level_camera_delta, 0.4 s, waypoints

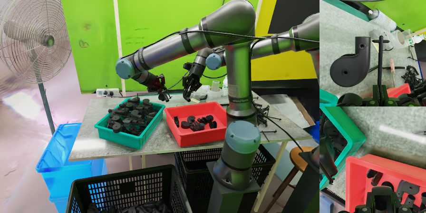R 160 479 985, -37 87 -33, 81 48 34, 26. L 28 448 1004, 64 57 51, 67 -74 -2, 5. Camera 644, 0 50 87, 100 -1 0

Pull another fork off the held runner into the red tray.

R512576450495518482474 L501499500568561554495
